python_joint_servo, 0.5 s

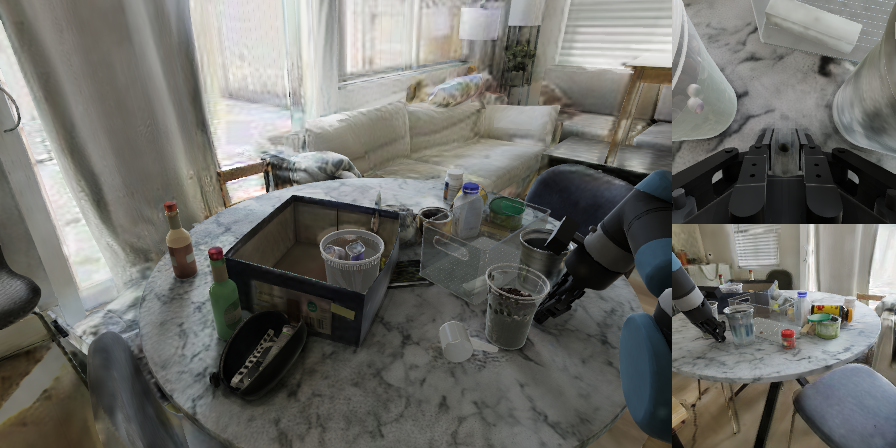R joints -237 -81 155 -171 -67 -71, 359 -134 23, 39 11 -91, 26 -97 0, 20. Camera 107 520 520, 71 -53 -46, -61 -79 -3
arm.servo_j([-4.141, -1.415, 2.697, -2.987, -1.172, -1.234])
arm.gripper.move(0.020)

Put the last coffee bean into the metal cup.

arm.servo_j([-4.140, -1.414, 2.697, -2.989, -1.172, -1.233])
arm.gripper.move(0.000)
